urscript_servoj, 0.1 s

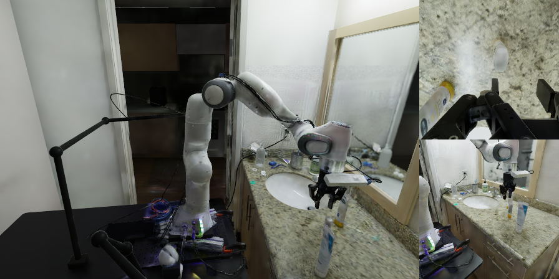R joints 5 3 -27 -125 1 128 -105, 499 -205 158, -1 -3 -100, -99 15 0, 50. Camera -60 -880 704, 13 94 -33, 99 -13 0
servoj([0.0817, 0.0609, -0.4658, -2.1830, 0.0129, 2.2315, -1.8381])
rq_move(112)

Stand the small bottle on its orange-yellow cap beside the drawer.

servoj([0.0594, 0.1266, -0.4673, -2.1175, 0.0719, 2.2269, -1.9737])
